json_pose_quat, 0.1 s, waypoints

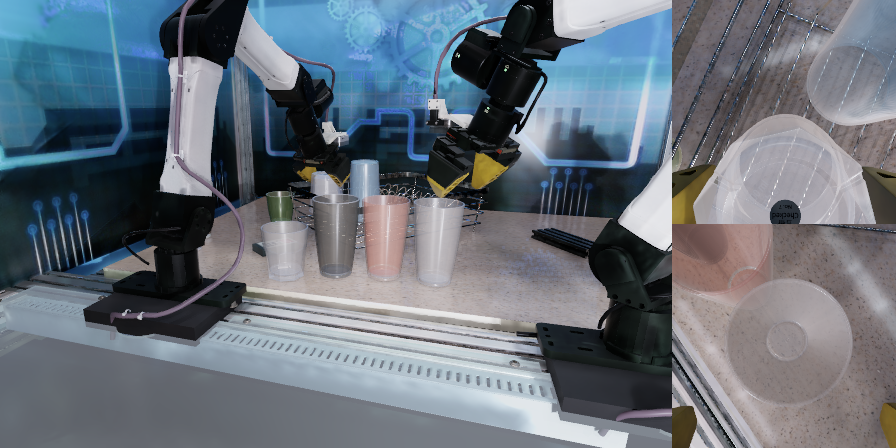R 178 -99 174, 24 35 -91, 83 -55 1, 92. L 434 207 126, 48 -16 -86, -32 -95 0, 71. Camera -508 -101 294, 92 28 -27, 29 -96 0
{"right": {"position": [0.178, -0.099, 0.174], "rotation": [0.099, -0.859, -0.463, -0.192], "gripper": 0.092}, "left": {"position": [0.434, 0.207, 0.126], "rotation": [0.041, 0.952, -0.156, 0.259], "gripper": 0.071}}

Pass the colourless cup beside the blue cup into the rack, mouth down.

{"right": {"position": [0.179, -0.099, 0.174], "rotation": [0.101, -0.860, -0.461, -0.193], "gripper": 0.093}, "left": {"position": [0.432, 0.208, 0.127], "rotation": [0.042, 0.954, -0.157, 0.254], "gripper": 0.030}}
